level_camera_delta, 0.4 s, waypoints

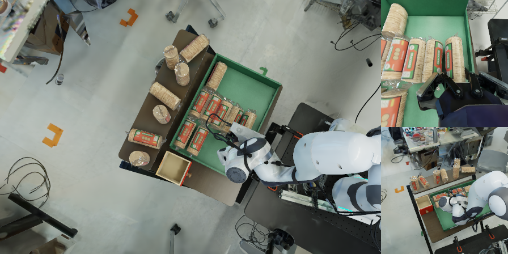R 238 1180 120, 24 83 51, 91 -1 -42, 55. Camera 1225, 0 99 12, 100 0 0

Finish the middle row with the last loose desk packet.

R503480498500500501515
